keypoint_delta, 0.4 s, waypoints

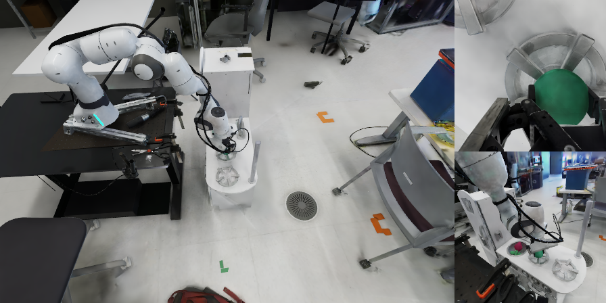R -22 1099 828, 9 99 6, -84 4 55, 54. Camera 1137, -1 80 60, 100 1 0

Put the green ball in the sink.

R498470508466503526532499479
